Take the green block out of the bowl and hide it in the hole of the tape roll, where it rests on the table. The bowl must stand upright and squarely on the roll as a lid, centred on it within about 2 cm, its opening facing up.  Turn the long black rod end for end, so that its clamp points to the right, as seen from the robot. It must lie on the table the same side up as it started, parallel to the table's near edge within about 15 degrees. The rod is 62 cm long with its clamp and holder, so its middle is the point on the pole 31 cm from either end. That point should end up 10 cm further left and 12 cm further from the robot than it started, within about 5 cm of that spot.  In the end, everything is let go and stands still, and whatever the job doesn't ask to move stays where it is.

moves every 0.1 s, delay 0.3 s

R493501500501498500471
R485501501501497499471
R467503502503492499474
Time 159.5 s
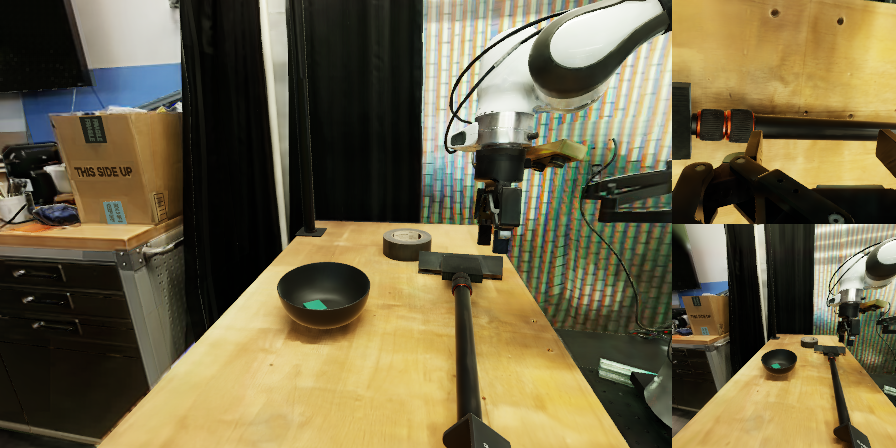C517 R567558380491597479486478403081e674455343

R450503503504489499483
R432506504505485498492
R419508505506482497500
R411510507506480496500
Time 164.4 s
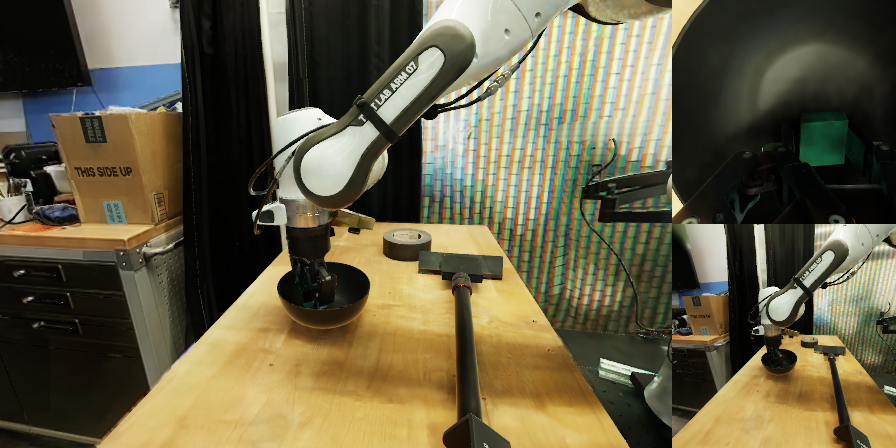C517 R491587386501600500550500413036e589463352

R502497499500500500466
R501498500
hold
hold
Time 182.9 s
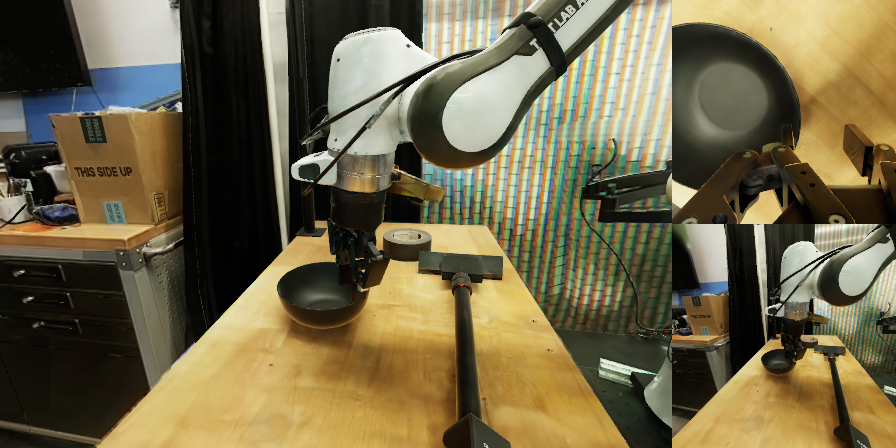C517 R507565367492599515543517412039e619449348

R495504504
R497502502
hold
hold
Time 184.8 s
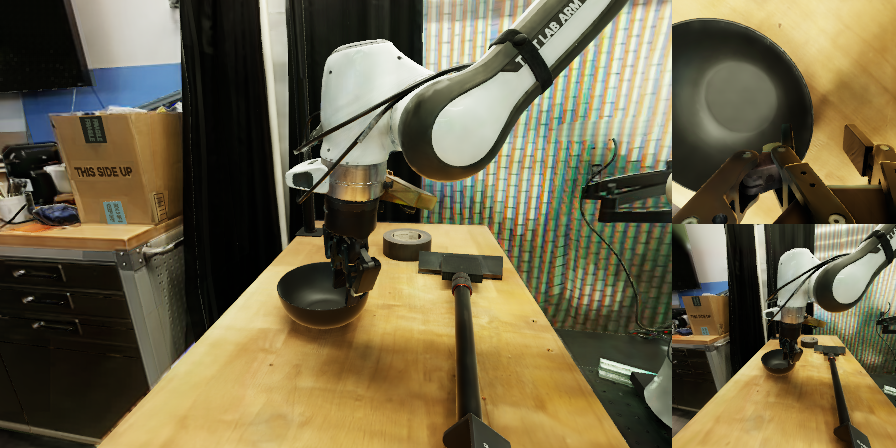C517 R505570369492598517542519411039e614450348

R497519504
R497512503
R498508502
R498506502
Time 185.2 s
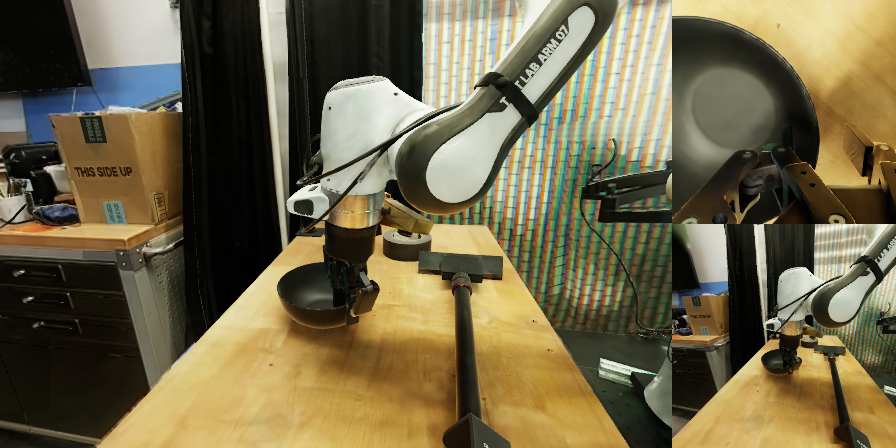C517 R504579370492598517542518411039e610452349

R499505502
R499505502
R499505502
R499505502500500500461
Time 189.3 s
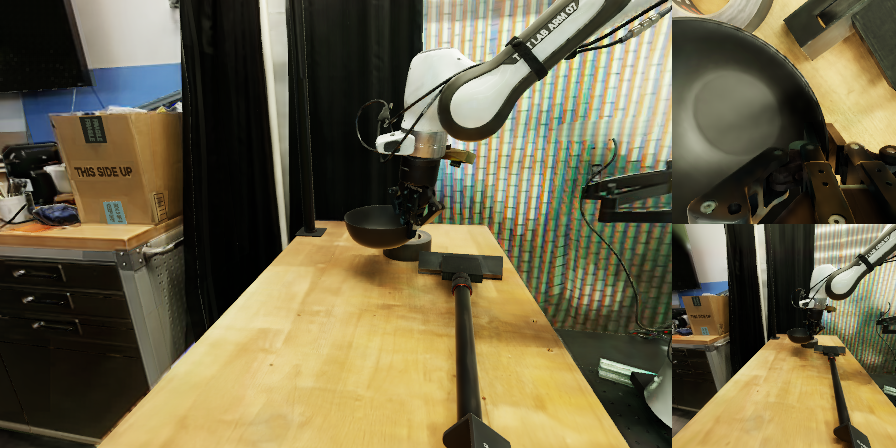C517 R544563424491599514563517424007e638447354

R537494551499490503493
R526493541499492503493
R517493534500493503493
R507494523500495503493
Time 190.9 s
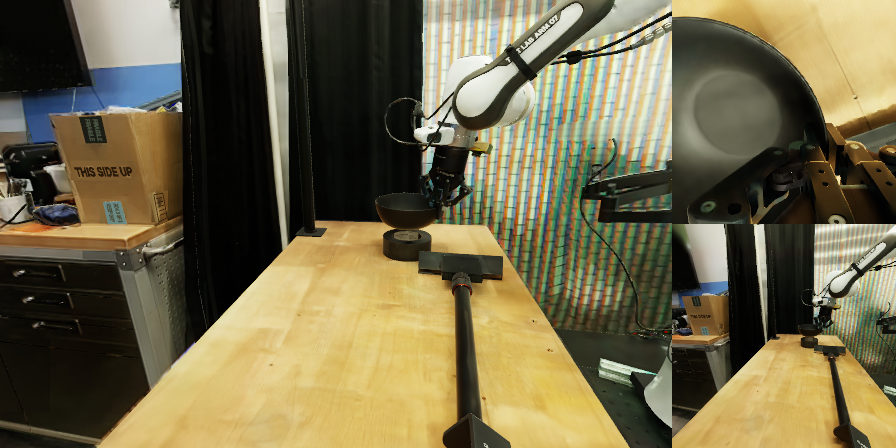C517 R564561449486598512573519435007e641448358

hold
hold
R500504500
R500509501
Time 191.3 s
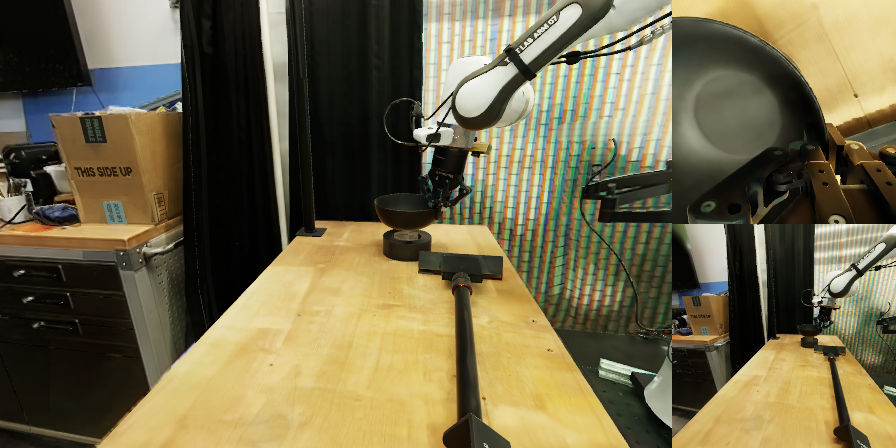C517 R564562449486598512574519435007e640448358

R500513501
R500516501
R501515500
R501514499
R501511497
R501508497
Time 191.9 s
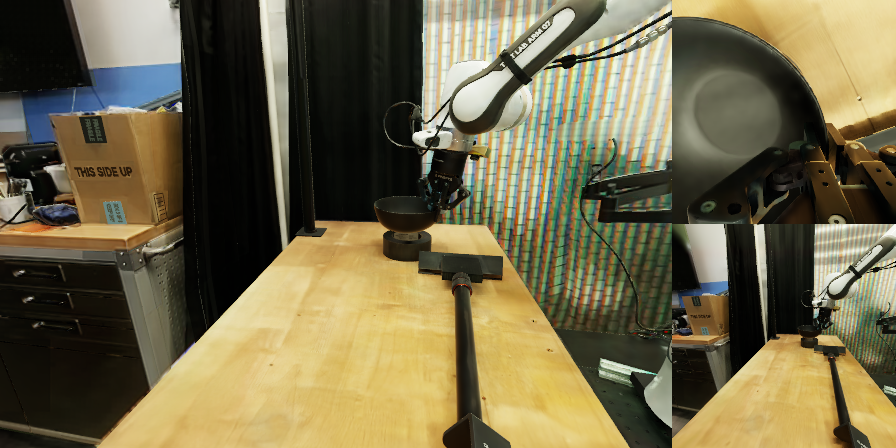C517 R563565450486598512573518435007e638448359

R501505496
R502504496
R502503496
R502503496
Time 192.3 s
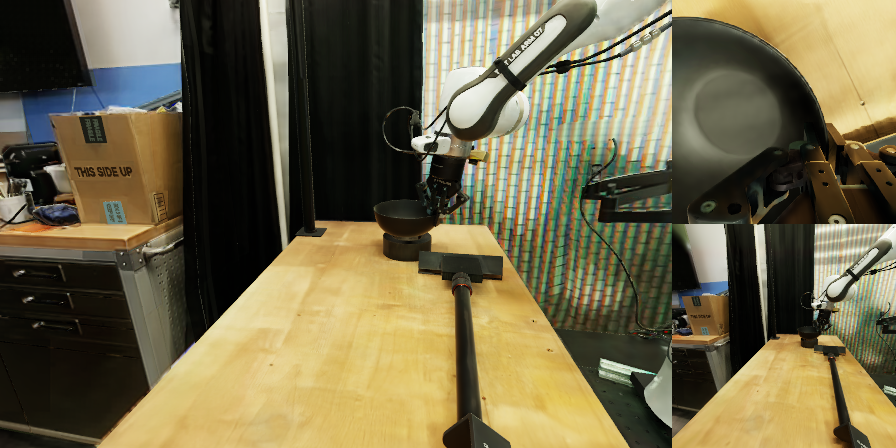C517 R563566450487598512573518435006e636448360

R501502496
R501501496
R500500497
R500499498
R500498498
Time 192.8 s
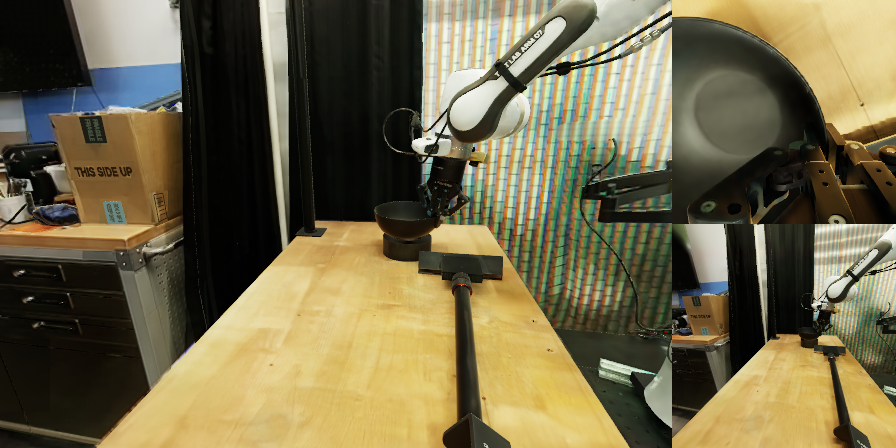C517 R563568450487598512574518435006e636448360

R500498498
R500498498
R500498498
R500498499
R500499499500500500533
R501499500500500500533
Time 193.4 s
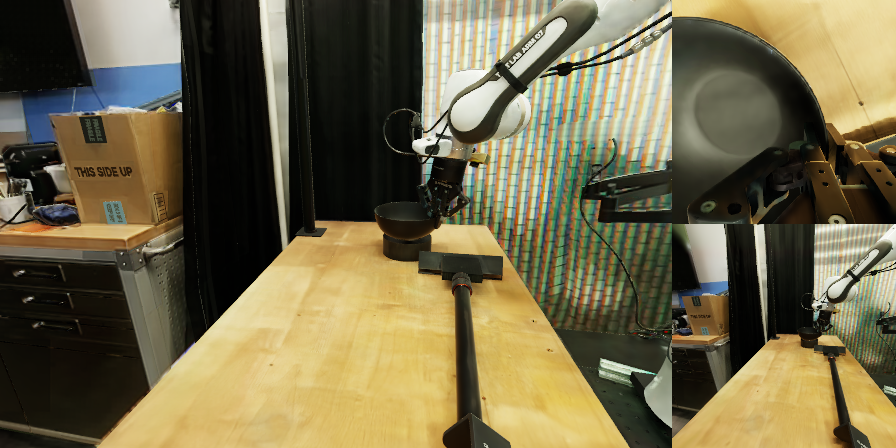C517 R563568450486598512573519435006e636448360

R501500500500500500531
R501501500500500499522
R503494499500500499514
R504487498500500499505
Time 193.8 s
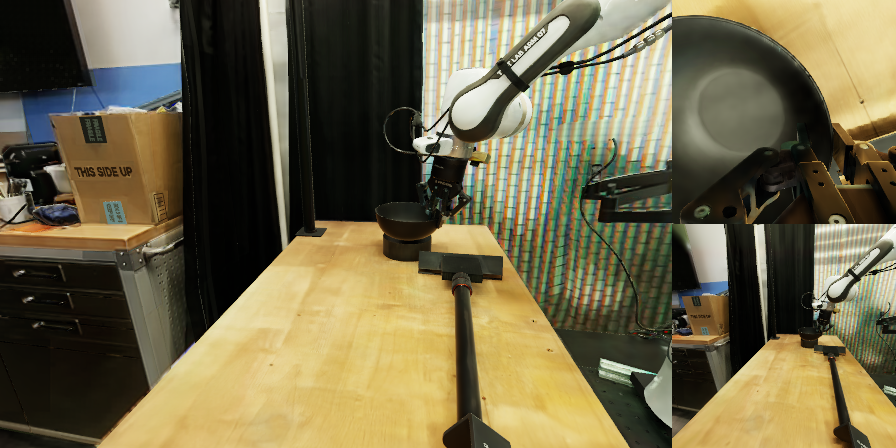C517 R563567450485598512573519435025e637448360

R506471493
R509457488499499498500
R507463466498496497500
R505473447497493495500
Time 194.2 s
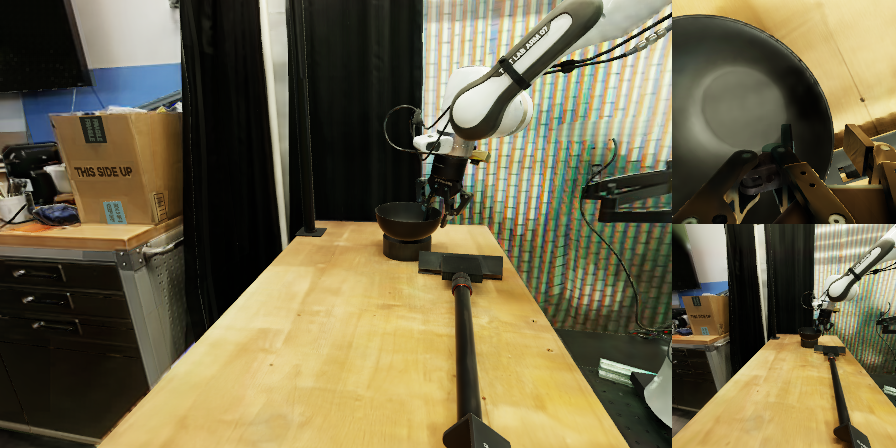C517 R563565449485598512574520436039e640448358

R502491430497490494520
R501505421497488493520
R501513418497488492517
R501516417498488492508
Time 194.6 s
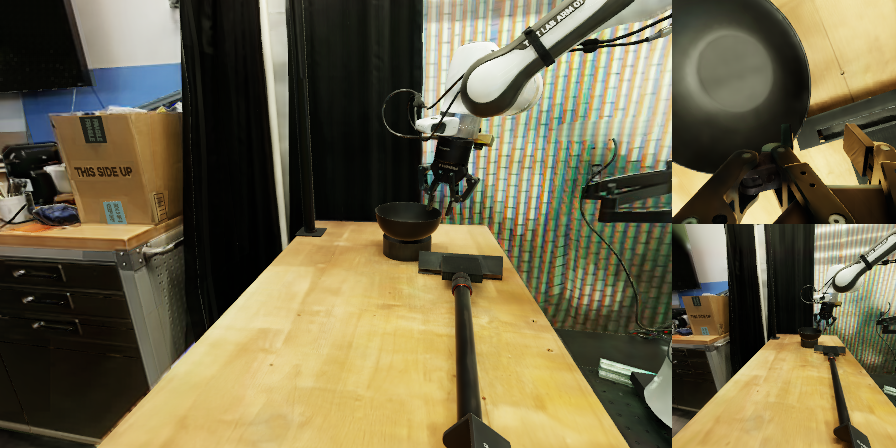C517 R562556436486599508580516442043e650448354

R500515418498488492500
R500514419498488492500
R500512427499489492500
R501510435499490493500
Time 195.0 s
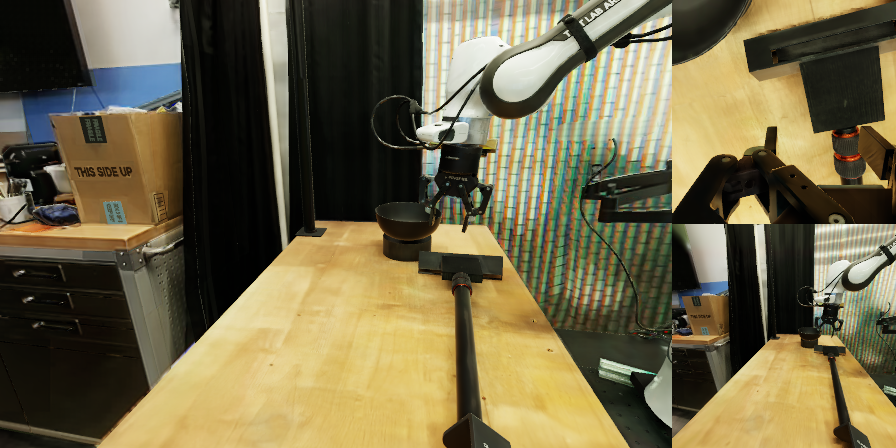C517 R560560414490600503588510453060e657449351

R501507451500493494500
R502505463500496495500
R503502479500500496500
R503500489499502497500
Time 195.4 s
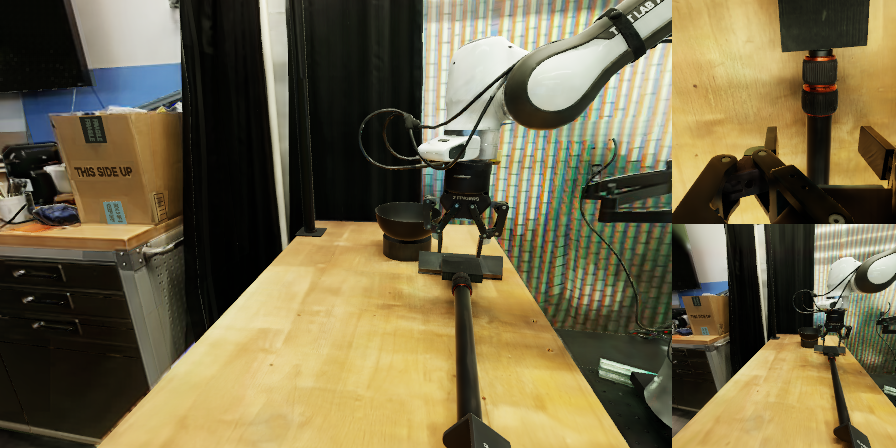C517 R558564389497600500595503469060e661450350

R503499496499503498500
R503498498499503498500
R503498499500503498500
R503498499500503498500
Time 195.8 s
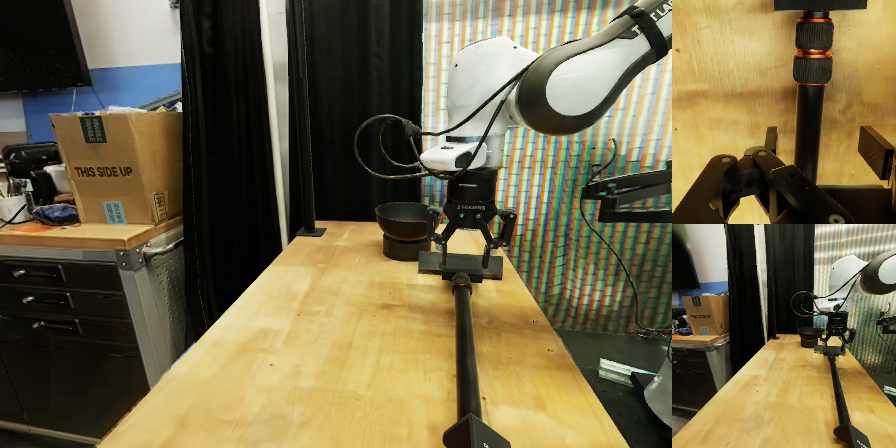C517 R558565384498600500596501471060e662450350

R502498499500503498500
hold
hold
R499498500
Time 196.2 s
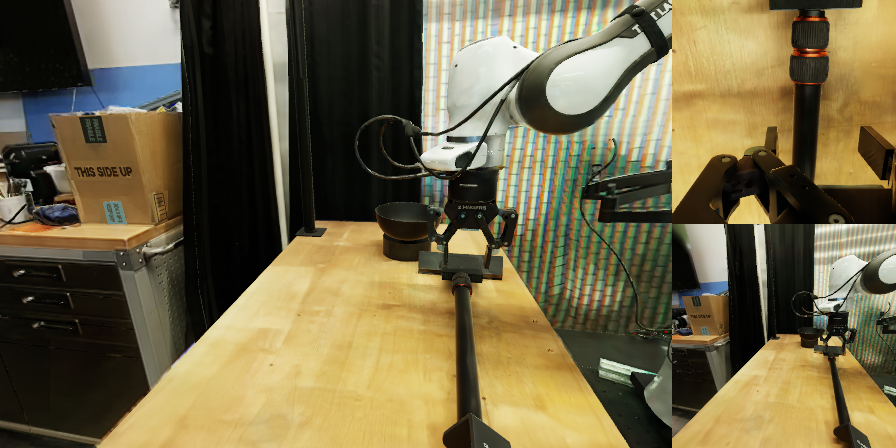C517 R559565384499600500595500470060e662451350

R498499501
R498499501
hold
hold
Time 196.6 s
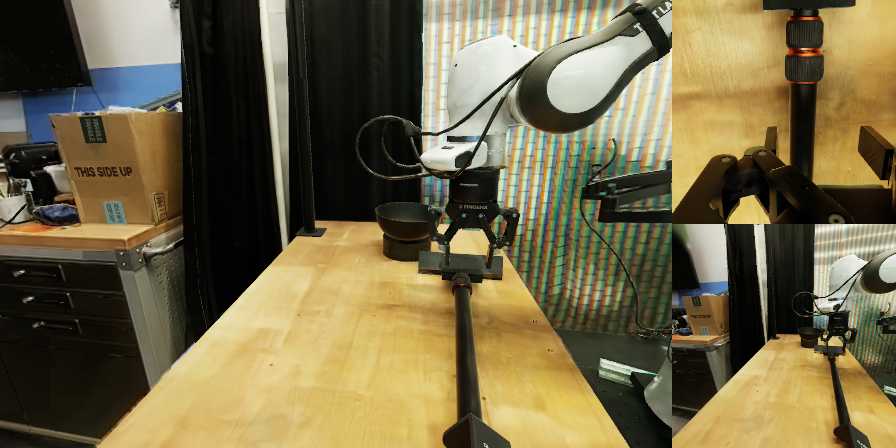C517 R559565384500600500595500469060e662451350

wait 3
R500507501
R500513501
R499525502
R498536502500499501500
R498545502
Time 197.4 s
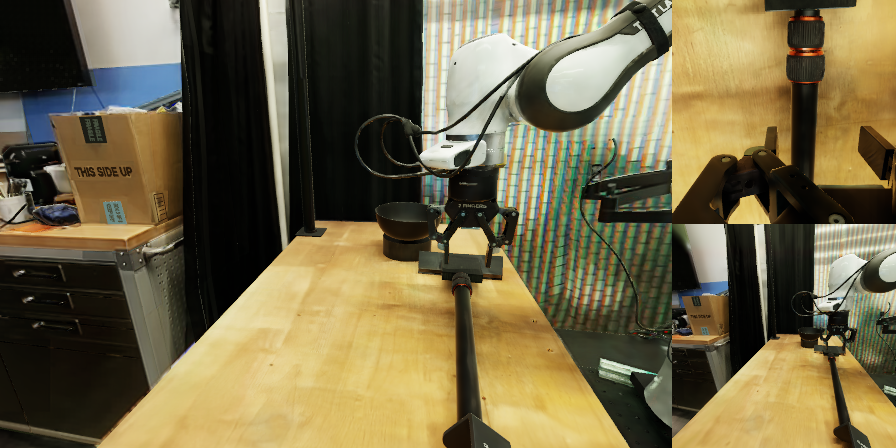C517 R559565384501600500595499469060e661450350

R499550502
R500544502
R499535502
R499525502
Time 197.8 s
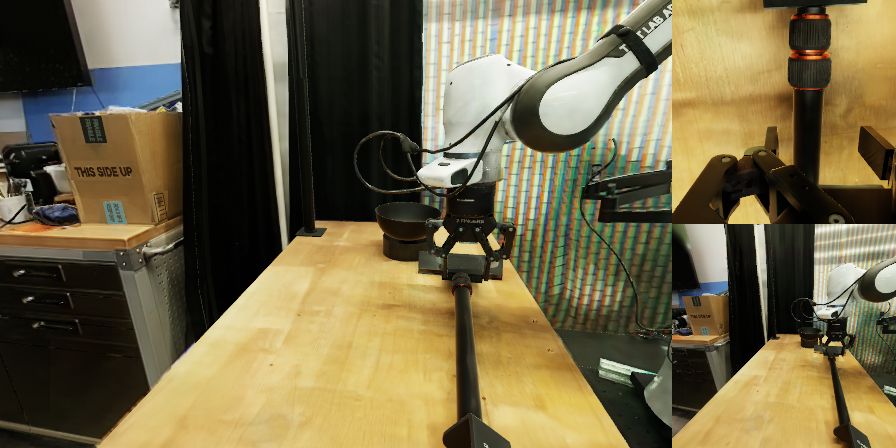C517 R559574384501600500595499468060e655449351

R498518502500498502500
R499512502500498502500
R499509501499498503500
R499507501499498503500
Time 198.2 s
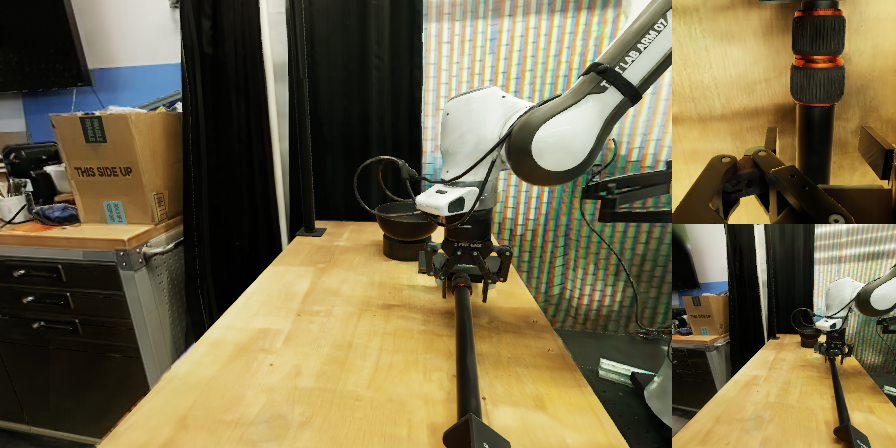C517 R559582384503600500595498468060e648448352

R499505501499498503500
R499505501500498503500
R499505501500497503500
R500505500500498502460
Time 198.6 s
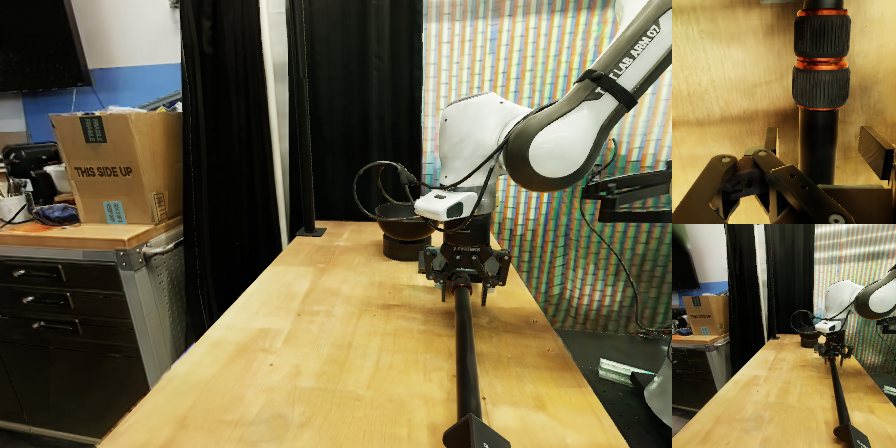C517 R559583384503600500595497468060e646447353

R501503500499498501460
R501502500500499501460
R500500500500500501460
R500500500500500500461
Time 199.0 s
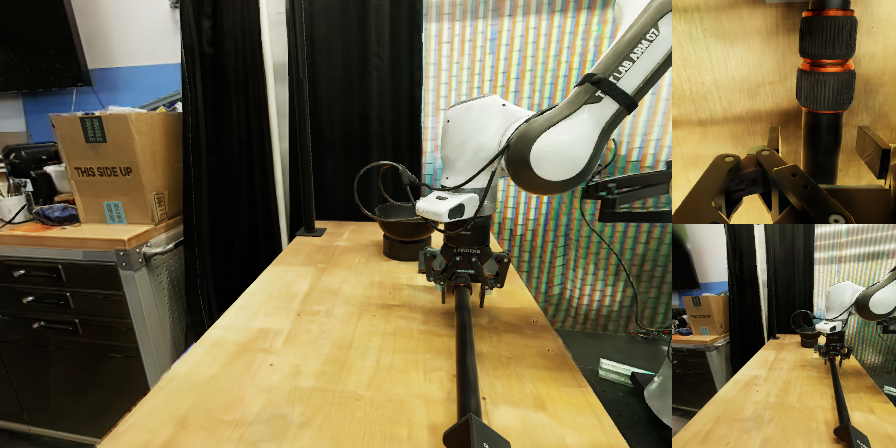C517 R559585385501600500595499470047e646447353

R500499500500500500471
R500499500500500500471
R500499500500500500471
hold
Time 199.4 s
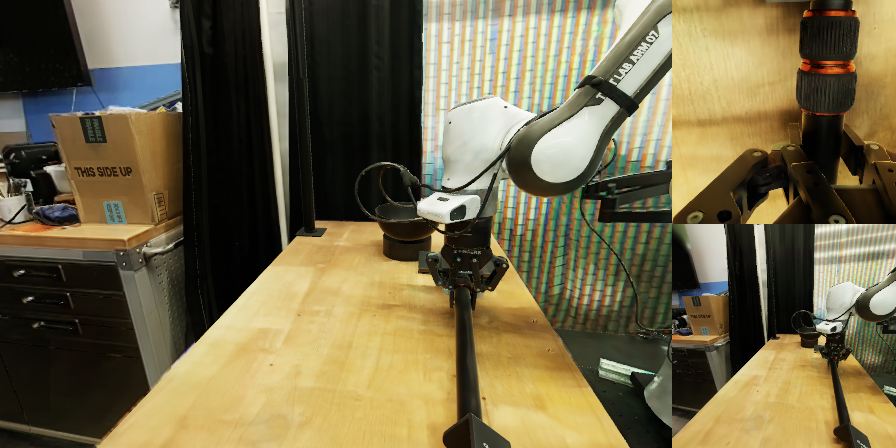C517 R559585385500600500595500470029e646447353

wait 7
R500491500
R500482500
R497475494500508500490
R492468489500515500490
R485470483500525500490
R481475479501531500490
R480482477501535500490
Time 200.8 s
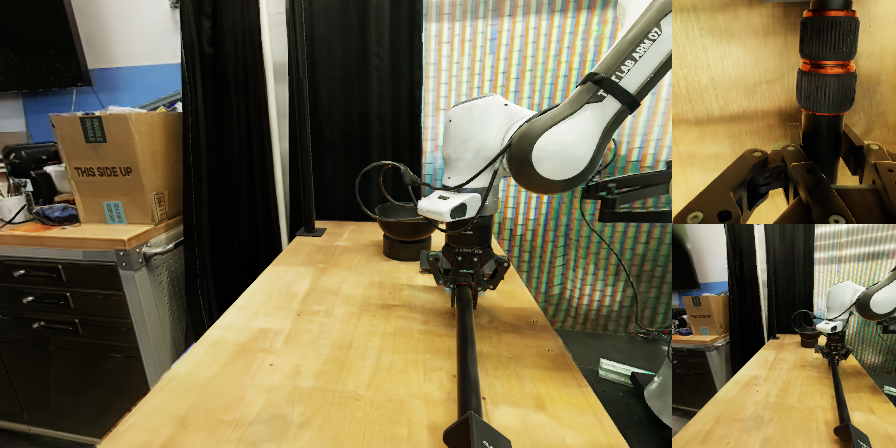C517 R559584384501600499595499468029e647448353

R480487477501537499490
R479490477501538499490
R478491478501538498490
R476493478501538498490
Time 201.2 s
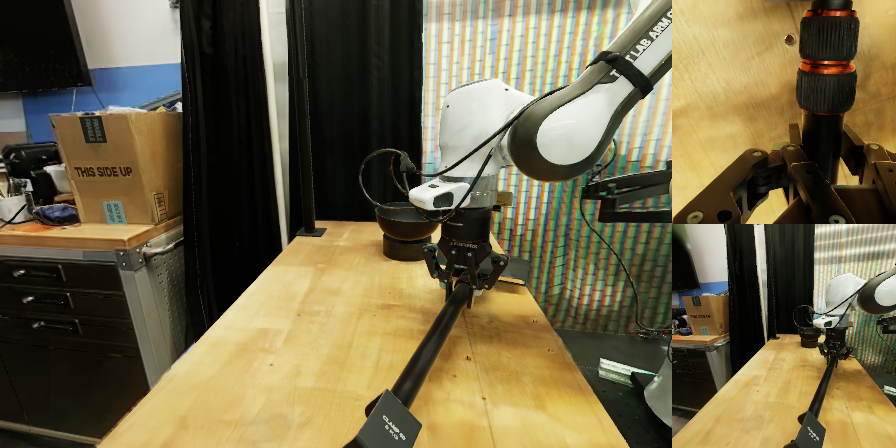C517 R554579376499600498579500438029e649448350

R475494478501538498490
R474495478501538498490
R474496478501538499490
R473496478501538499490
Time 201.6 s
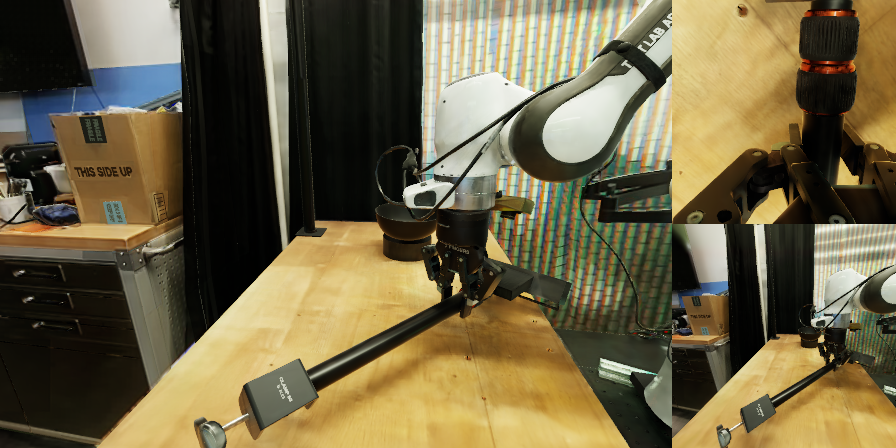C517 R549578368499600498551499414029e646447349

R472496478501538499490
R472497478501538499490
R472497477501538500490
R472497477501539500490
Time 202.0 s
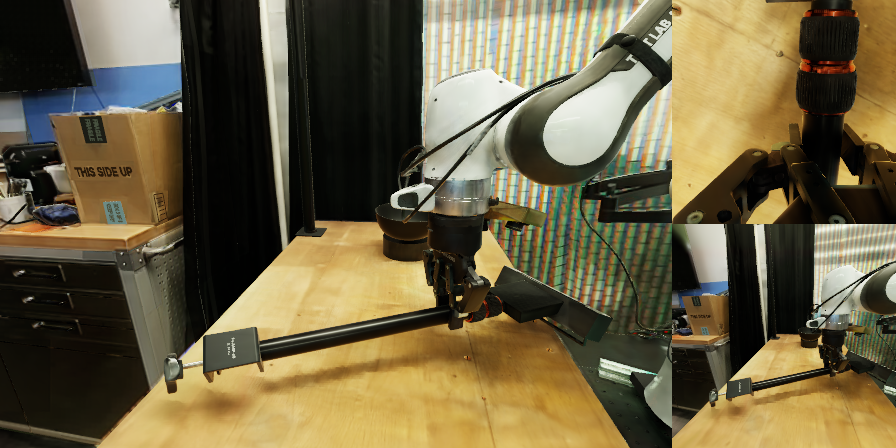C517 R544578361500600498521498402029e642447347

R473497477501539499490
R473497477501539499490
R472498477501538499490
R472498477501538500490
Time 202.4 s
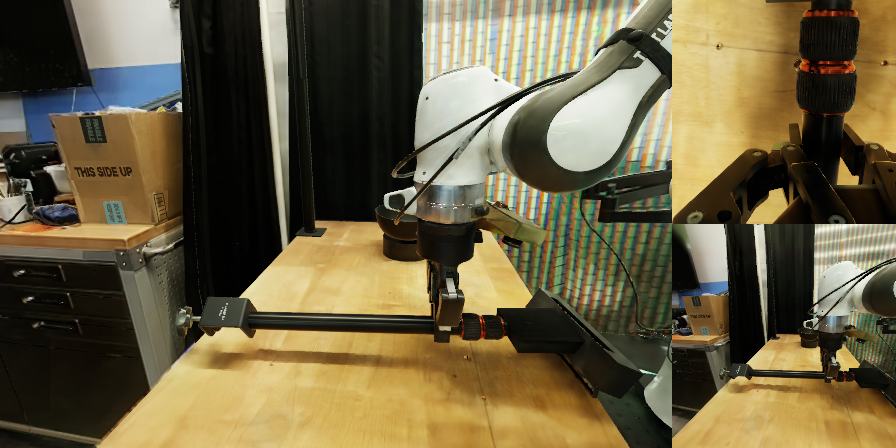C517 R538577353499600499479499402029e637447345

R472498477500539500490
R472498476500539500490
R473498476500539499490
R473498475500538499490
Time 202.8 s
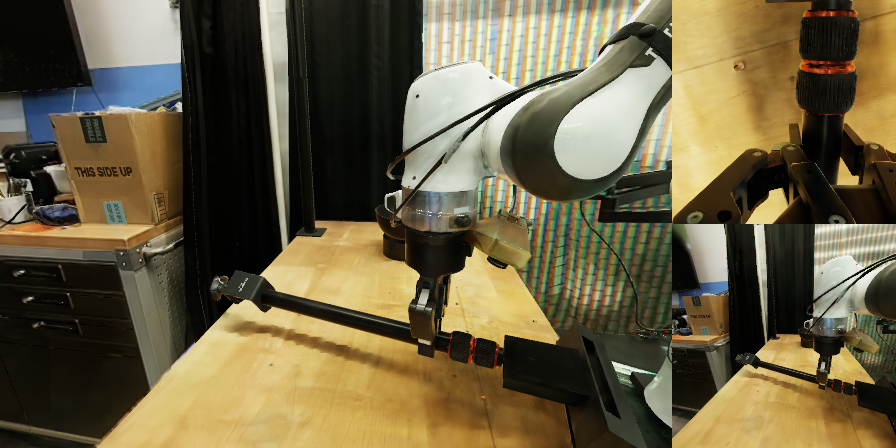C517 R532577346499600500449500414029e633447344

R472498476500538499490
R472499476500538499490
R473499477501538499490
R473499477501538499490
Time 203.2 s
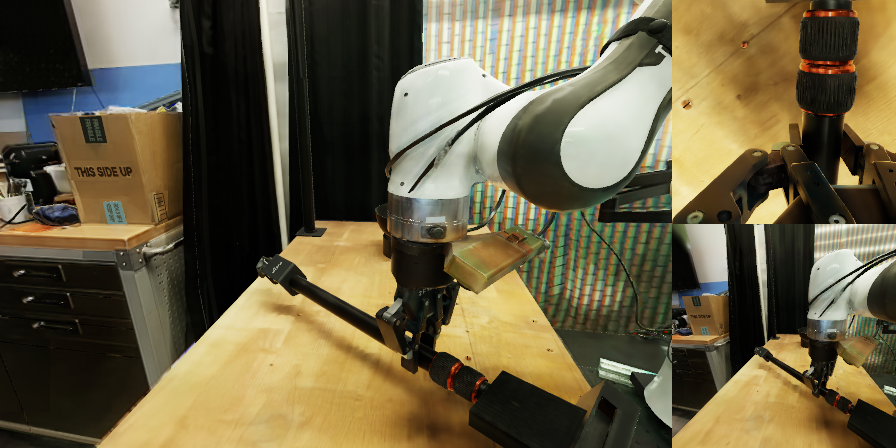C517 R526577338499600499418499443029e627448343

R473499477501538499490
R473498476501538499490
R473498475501538499490
R476504477502533499490
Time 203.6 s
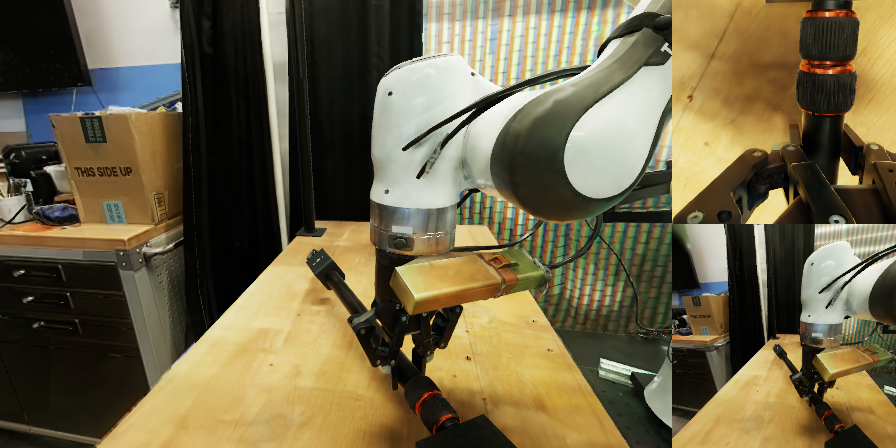C517 R520577330499600499403499477029e621449343

R479510479501529498490
R485516485501519498490
R489521491501512498490
R491517495501506499490
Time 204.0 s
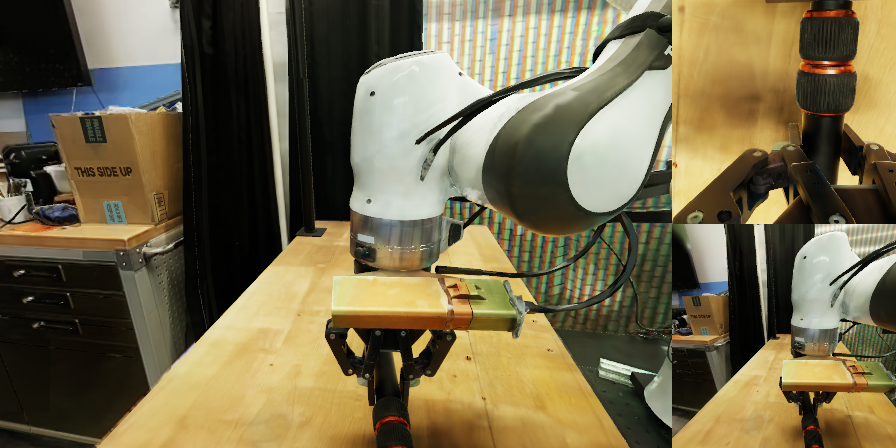C517 R514578324499600499401499511028e616450342

R491513497501504500490
R491506497501503501490
R491501497501503501490
R493500498
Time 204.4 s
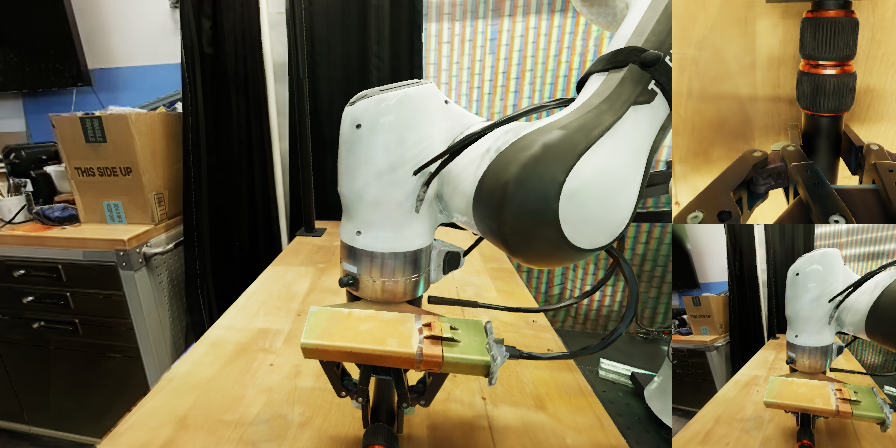C517 R514585323501600499402501519028e610452342

R493500498
R493500498
R493500498
R494500498
R496500498
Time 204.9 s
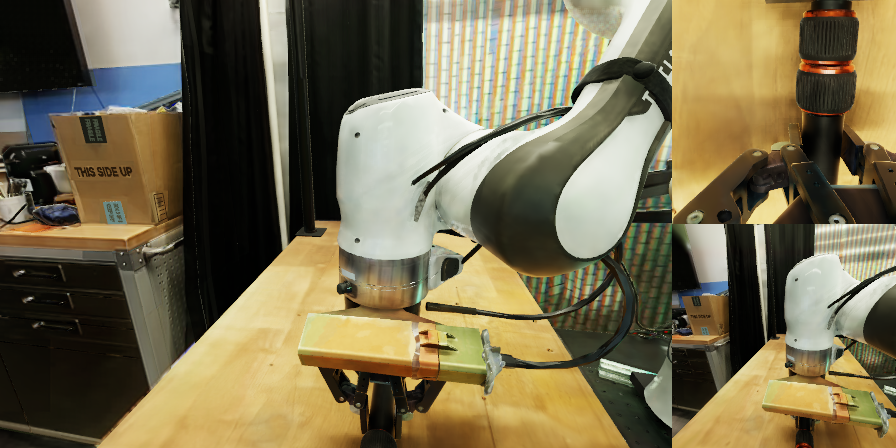C517 R513585322500600499402501519029e609452343

R498500498
hold
hold
R502500499
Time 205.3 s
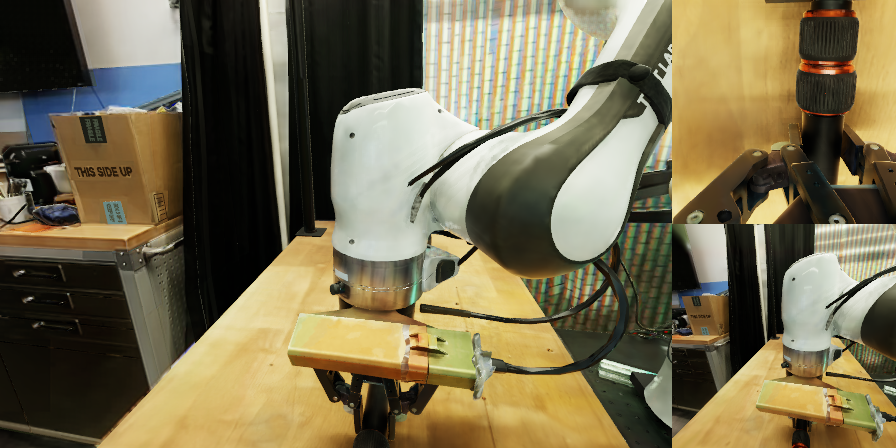C517 R511585322500600500402500521029e608452343

R502500500
R502500500
R502500500
R502500500
R502500500
R502500500
R502500501501499500523
R502500501501499500523
R502500501501500500523
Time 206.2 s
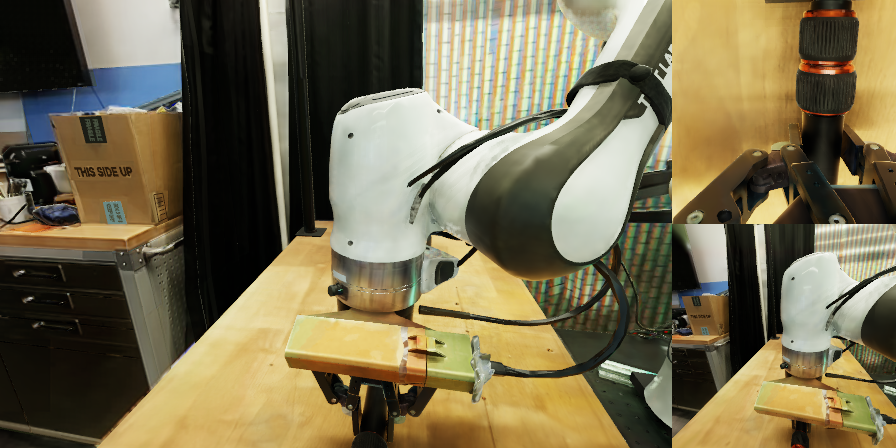C517 R511585322500600500402500521029e608452343

R502500501500500499516
R503493502500500499536
R503486502500500499529
R504468501500500500528
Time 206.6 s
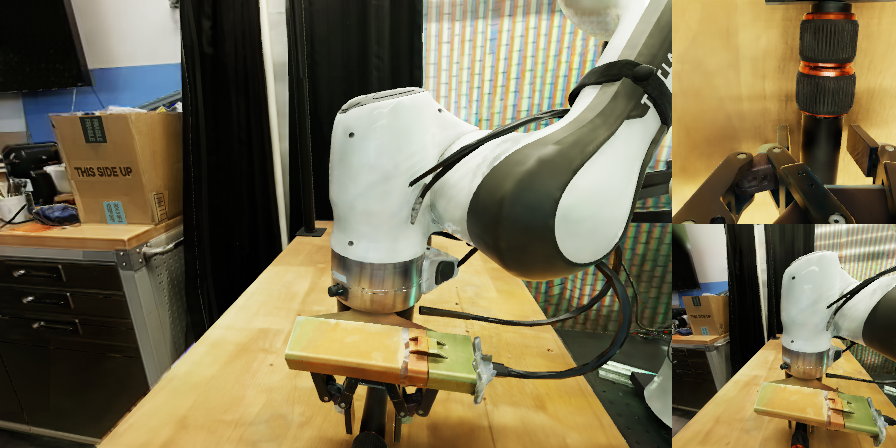C517 R511585322499600500402499521052e608452342

R506453500500500500519
R524449497499500500511
R542451494
R561463491
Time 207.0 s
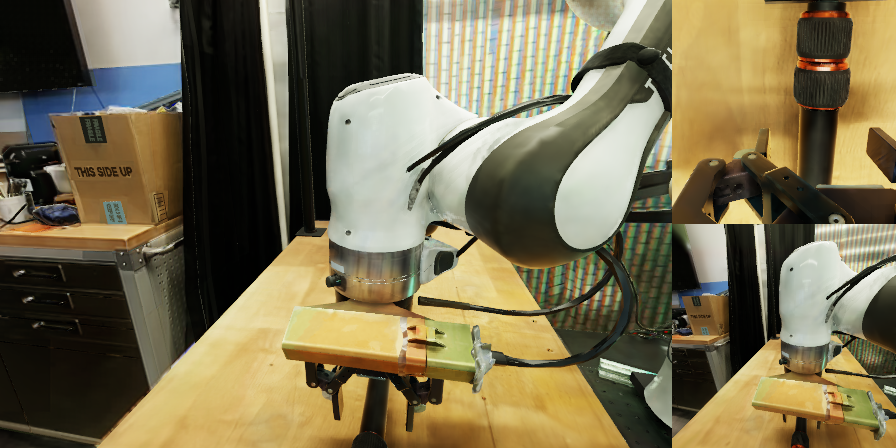C517 R511581322500600501402500521074e611452342

R575475492
R579484493
R578488496
R563491498
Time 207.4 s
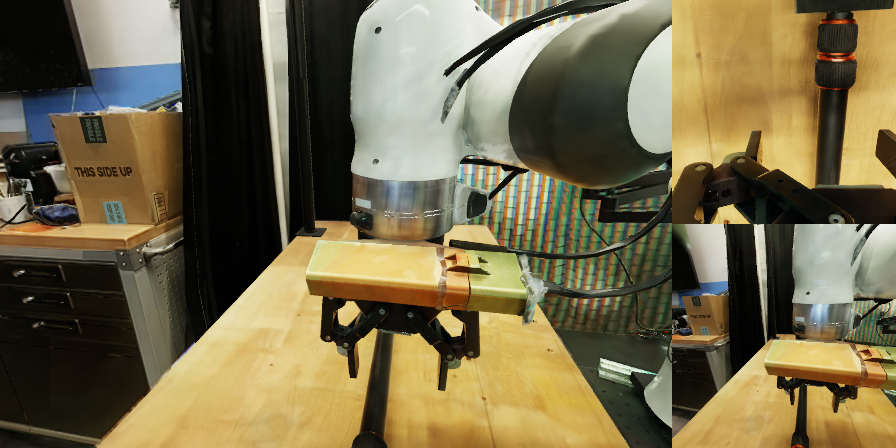C517 R522566319501600501403501522081e628448341

R550493500
R532497502
R519499502
R511501501
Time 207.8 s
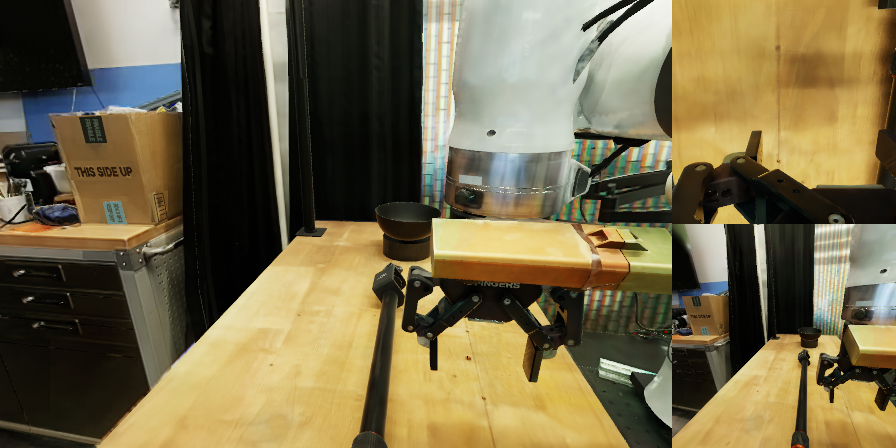C517 R538563317501600502402501522081e644447340

R507502500
R505503499
R505502498498498500500
R503501499
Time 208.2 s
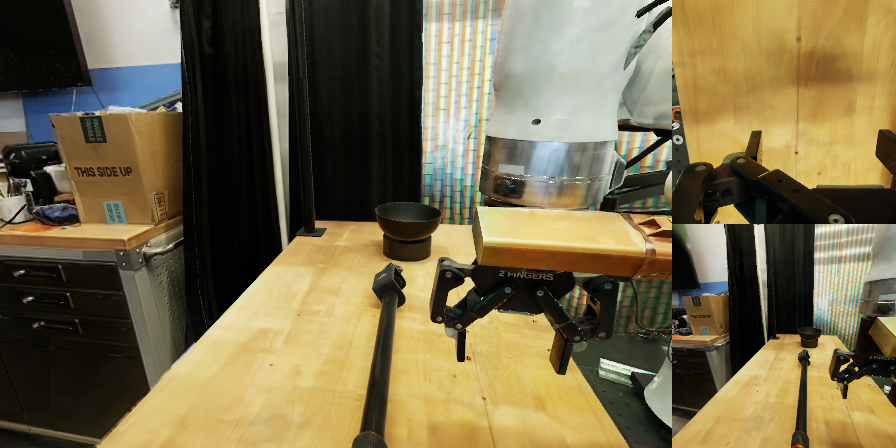C517 R544562317500600502403499522081e652448340

hold
hold
hold
hold
